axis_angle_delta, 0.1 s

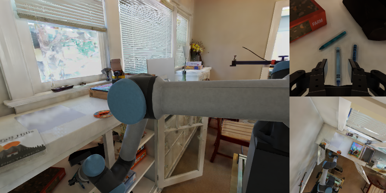R 746 252 -321, 70 -12 -71, -17 -98 0, 34. Camera 134 534 270, 54 -79 -28, -83 -56 -4

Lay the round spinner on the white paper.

position: -2.6 0.9 0.3; rotation: -0.26 0.69 0.67 8.0; gripper: 3.4
